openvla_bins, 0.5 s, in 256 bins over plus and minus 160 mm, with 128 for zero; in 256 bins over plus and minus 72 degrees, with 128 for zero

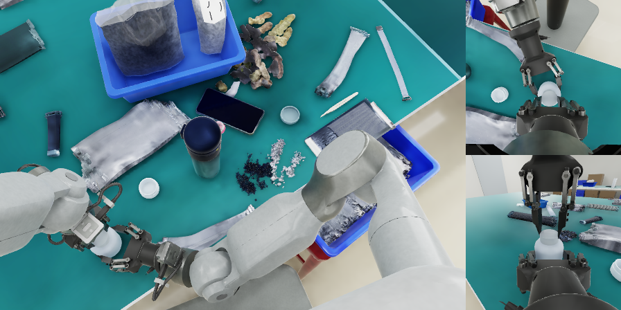R -295 201 1037, -86 -10 50, 31 -88 36, 64. L -294 180 984, 0 38 92, -60 74 -31, 40. Camera 1064, 0 -38 -92

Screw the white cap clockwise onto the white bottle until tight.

128 128 128 128 128 128 67 128 128 128 128 148 178 91
